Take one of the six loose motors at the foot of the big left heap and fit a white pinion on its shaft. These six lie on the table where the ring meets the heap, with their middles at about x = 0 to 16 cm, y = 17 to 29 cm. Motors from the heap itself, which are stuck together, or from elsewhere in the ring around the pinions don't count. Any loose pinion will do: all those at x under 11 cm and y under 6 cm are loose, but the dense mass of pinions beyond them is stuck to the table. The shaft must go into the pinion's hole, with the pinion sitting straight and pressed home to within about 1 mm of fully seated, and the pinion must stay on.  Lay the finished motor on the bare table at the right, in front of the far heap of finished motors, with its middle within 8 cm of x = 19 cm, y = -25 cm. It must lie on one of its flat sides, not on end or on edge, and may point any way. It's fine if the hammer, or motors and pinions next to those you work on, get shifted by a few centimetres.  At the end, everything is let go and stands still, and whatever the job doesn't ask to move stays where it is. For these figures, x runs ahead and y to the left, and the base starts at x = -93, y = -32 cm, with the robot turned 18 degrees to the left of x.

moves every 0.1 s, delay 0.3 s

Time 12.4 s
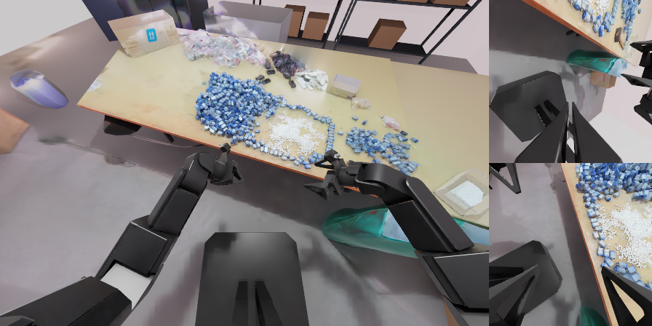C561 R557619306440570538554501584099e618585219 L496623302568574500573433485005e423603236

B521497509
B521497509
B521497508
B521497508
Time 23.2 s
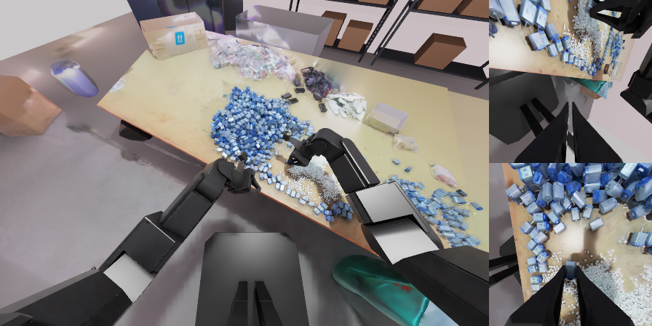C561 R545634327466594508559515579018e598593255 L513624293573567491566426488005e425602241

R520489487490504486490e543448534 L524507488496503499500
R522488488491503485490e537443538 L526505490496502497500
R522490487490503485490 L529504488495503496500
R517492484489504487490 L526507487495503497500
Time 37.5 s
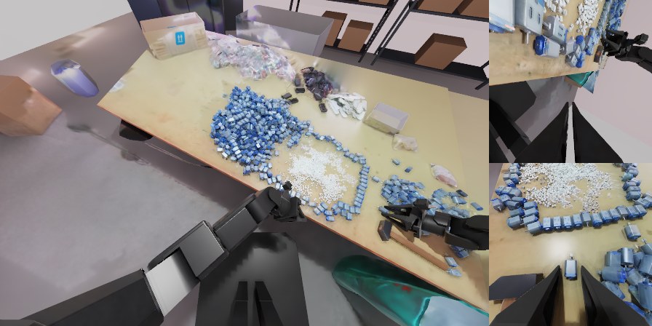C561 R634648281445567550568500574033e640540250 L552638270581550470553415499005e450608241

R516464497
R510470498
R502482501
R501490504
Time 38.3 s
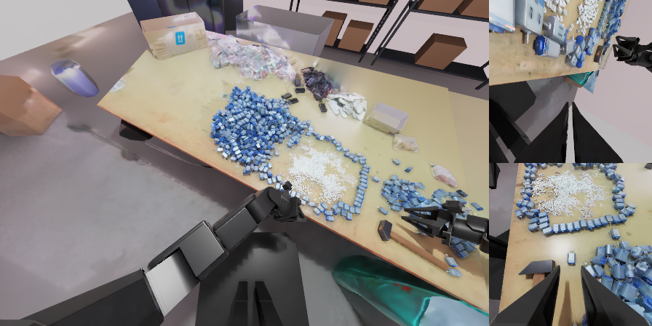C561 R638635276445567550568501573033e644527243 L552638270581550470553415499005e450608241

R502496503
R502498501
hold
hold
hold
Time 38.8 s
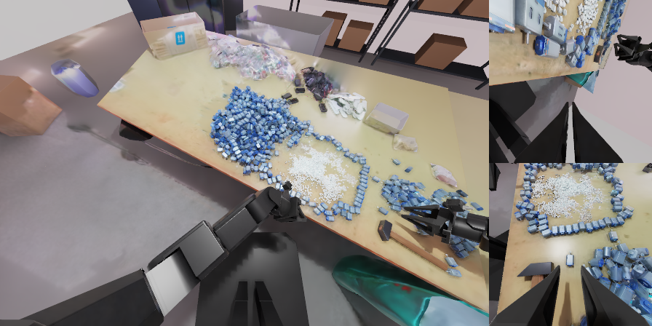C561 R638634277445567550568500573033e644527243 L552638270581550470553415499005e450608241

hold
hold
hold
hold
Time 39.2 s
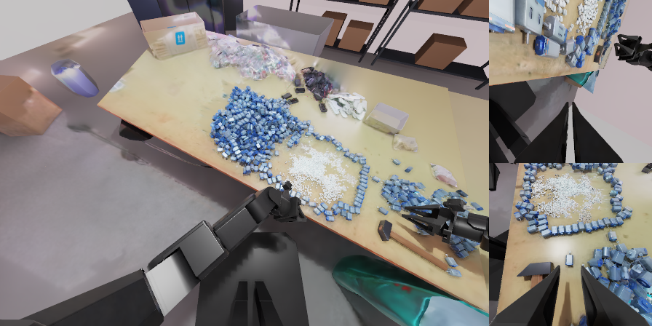C561 R638633277445567550568500573033e644527243 L552638270581550470553415499005e450608241

hold
hold
hold
hold
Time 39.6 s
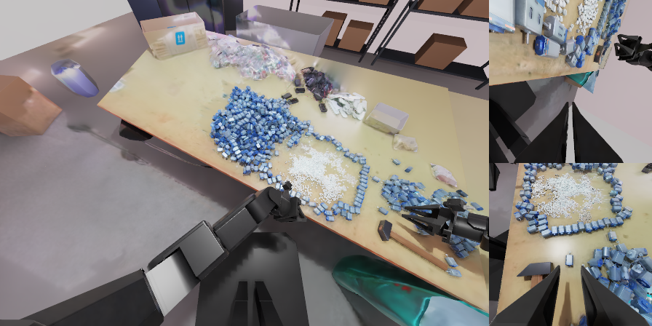C561 R638633277445567550568500573033e644527243 L552638270581550470553415499005e450608241

hold
hold
hold
hold
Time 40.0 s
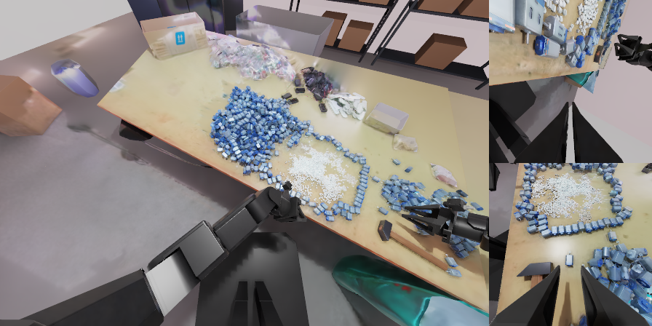C561 R638633277445567550568500573033e644527243 L552638270581550470553415499005e450608241

done
